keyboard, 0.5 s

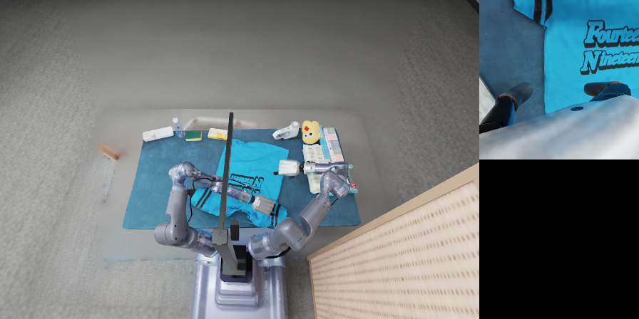R 210 1164 550, -15 99 4, -96 -15 25, 63, tips 13 79 139, 5 135 153, -5 80 82, -21 78 76, -36 78 70. L 110 1234 379, 13 99 5, 92 -10 -39, 52, tips -9 84 134, 3 131 153, 12 75 84, 26 81 77, 40 82 66. Camera 1375, -2 87 49, 100 2 0

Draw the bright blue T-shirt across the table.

R> d8 s3 j1 x2 L> d13 f3 s3 e1 z9
